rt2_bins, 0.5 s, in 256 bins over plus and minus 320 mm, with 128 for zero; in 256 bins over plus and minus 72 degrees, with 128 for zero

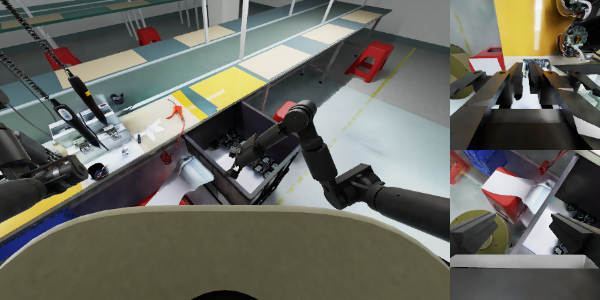R 448 -14 123, 12 49 -86, 97 -23 1, 78. L 443 698 103, 2 2 -100, 75 66 3, 9. Base. Camera 117 0 686, 59 0 -81, 0 -100 0

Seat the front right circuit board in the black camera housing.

0 128 128 128 128 128 128 0 132 95 124 128 128 128 243 128 128 128
